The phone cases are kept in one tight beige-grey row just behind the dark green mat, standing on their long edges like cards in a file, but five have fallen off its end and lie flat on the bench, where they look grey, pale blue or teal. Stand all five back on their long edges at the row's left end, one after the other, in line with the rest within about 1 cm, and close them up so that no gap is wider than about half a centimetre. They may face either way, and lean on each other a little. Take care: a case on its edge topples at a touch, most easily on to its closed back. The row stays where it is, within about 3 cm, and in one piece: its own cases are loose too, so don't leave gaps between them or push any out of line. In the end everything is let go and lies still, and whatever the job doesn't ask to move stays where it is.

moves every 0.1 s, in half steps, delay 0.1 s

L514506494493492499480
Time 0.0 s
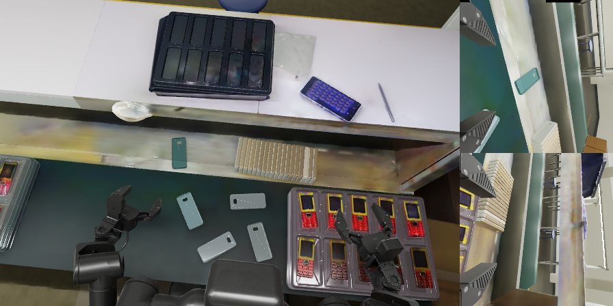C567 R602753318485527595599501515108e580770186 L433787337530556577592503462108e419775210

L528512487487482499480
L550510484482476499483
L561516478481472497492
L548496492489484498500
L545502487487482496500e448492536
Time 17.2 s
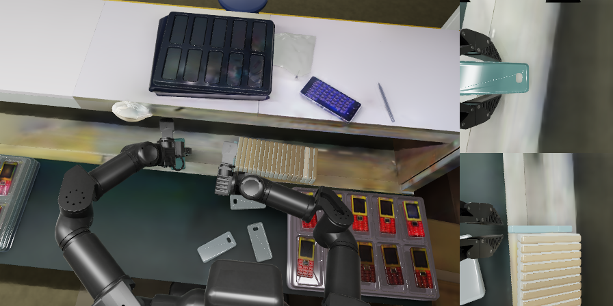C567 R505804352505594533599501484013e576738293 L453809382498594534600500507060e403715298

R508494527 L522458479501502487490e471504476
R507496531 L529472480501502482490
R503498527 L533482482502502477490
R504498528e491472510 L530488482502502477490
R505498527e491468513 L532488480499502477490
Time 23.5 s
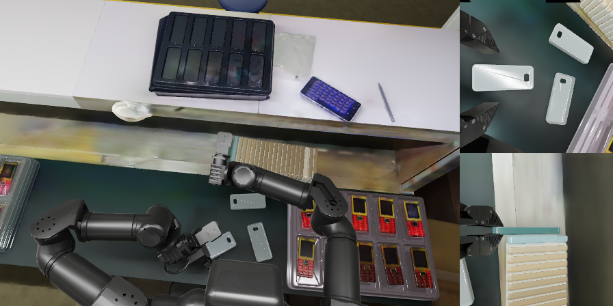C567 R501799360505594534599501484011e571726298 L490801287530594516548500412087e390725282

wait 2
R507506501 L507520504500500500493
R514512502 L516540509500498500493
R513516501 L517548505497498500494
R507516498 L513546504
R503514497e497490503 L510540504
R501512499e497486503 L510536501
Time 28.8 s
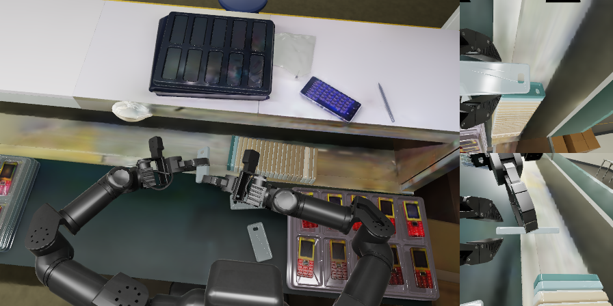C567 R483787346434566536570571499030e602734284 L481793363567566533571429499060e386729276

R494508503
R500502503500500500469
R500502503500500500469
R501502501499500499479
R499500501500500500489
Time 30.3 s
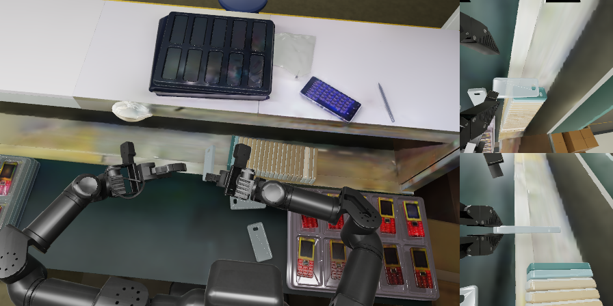C567 R487793351455582536586550493011e592731291 L460782353567566533570429499084e377718261

R525512529497508459490
R530514530497506456490
R528514529498506458490
R527512527498506460490
R519510520497504470490
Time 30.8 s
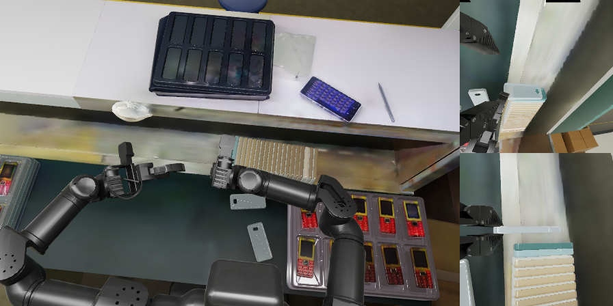C567 R495798358492594535598514486011e576725297 L460782353567566533570429499084e376718260

R516508518499504477490
R512504511501502487490
hold
hold
hold
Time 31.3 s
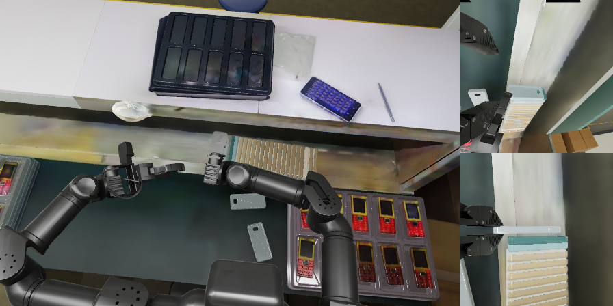C567 R498799360505594534599501484011e567723299 L460782353567566533570429499084e376718260

R511506502
R520512502500502500490
R517516499
R507516495
R501514496
R501512499
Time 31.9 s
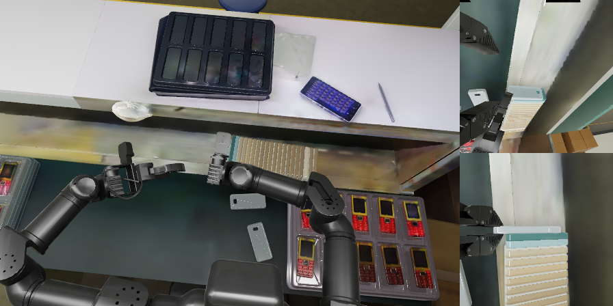C567 R500801361505594534599500484011e569723299 L460782353567566533571429499084e376718260

R501512499e496492502
R501512499e496492502
R501508499
R501508499
R501508496499500499514
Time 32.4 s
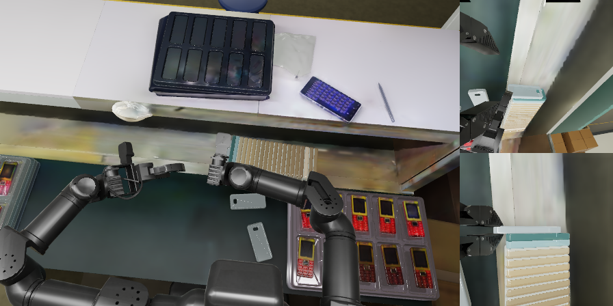C567 R500802361505594534599501483011e569723299 L460782353567566533571429499084e376718260

R501508496499500499513
R498508482500500500509
R493502469
R491502462
R490502464
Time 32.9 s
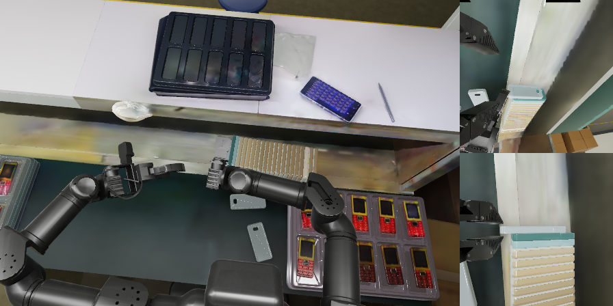C567 R500803357506594534599500483023e569723299 L460782353567566533571429499084e376718260

R492502476497500500483
R494502492497500500483
R499500510500500500489e492484503
R501500520e490482505
R507496531
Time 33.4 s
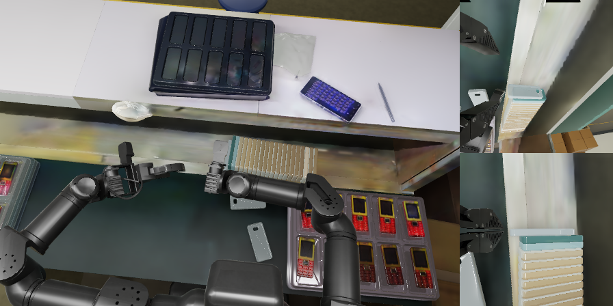C567 R498804355505594533599501484004e569723299 L460782353567566533571429499084e376718260

R506498529
R505498527
R505498527
R504498517
R500498506
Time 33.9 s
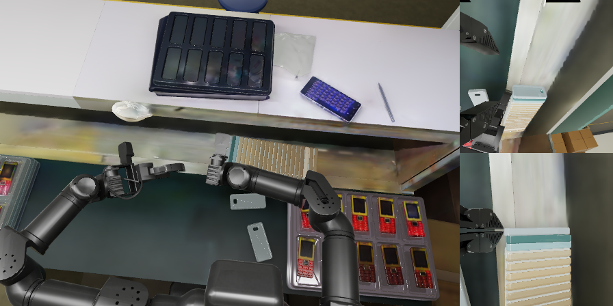C567 R500803361505594534599500483004e568721299 L460782353567566533571429499084e376718260

R493488472500494500500
R491480445500488500500
R488470443500472500500
R491466451500458500500
R506472467501452501540
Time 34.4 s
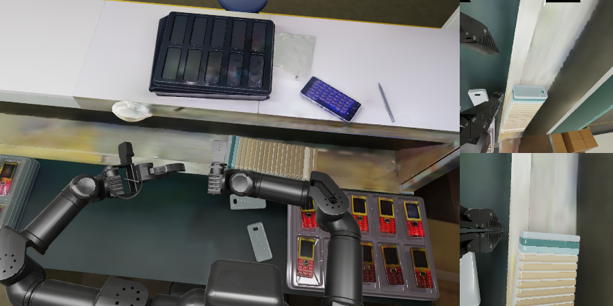C567 R498800352501594534600500498004e573719299 L460782353567566533571429499084e376718260

R520484475501450501540
R535496480501452499540
R539500481501452499540e553490486
R540502483501452499540e550494486
R536502481500452500533
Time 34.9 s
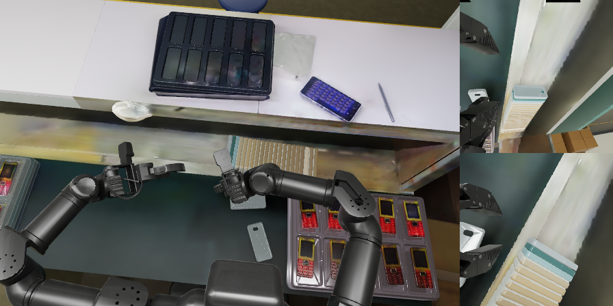C567 R504798345485594531590500543062e586713297 L460782353567566533571429499084e376718260

R536500481500452500518
R539498487500454500508
R539500484501452499500
R539500484501452499500
R539502481500452497500e536500481
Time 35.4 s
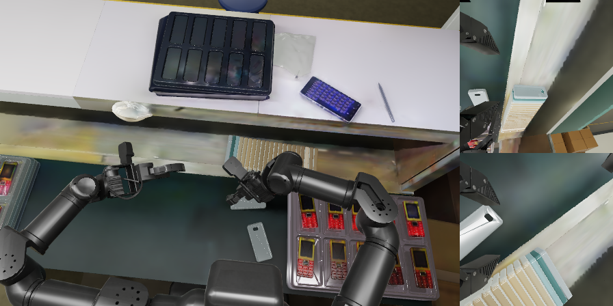C567 R511799341473594522565500576087e596709294 L460782353567566533571429499084e376718260

R539502481501452499500e537502480
R530502479499452501500
R536504479500452500500
R537502483503454500500
R537504480500456500500
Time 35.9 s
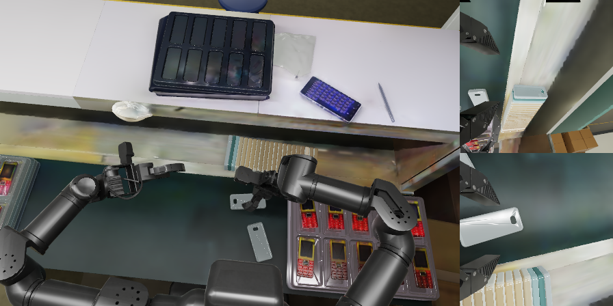C567 R520800336467594508524500597087e605707289 L460782353567566533571429499084e376718260

R529502483500464500500
R524502489501474499500
R511500494501488499500e510506493
Re506510497
R496500499
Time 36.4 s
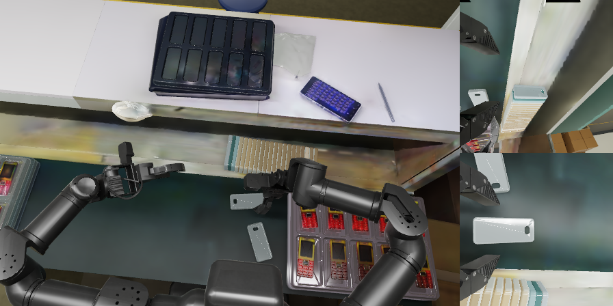C567 R527800333466594499496500600087e610705285 L460782353567566533571429499084e376718260

hold
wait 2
R492520500499498501492
R485540502499498501492
R486550498499500499493
R486548498
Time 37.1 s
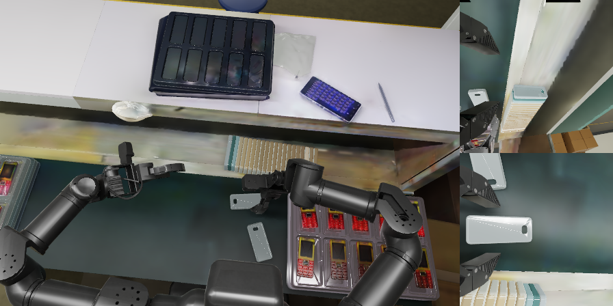C567 R525805333466594499496500600081e609708286 L460782353567566533571429499084e376718260

R486542498
R489538498
R494522497
R500510497
R501504501500500500465e503510497
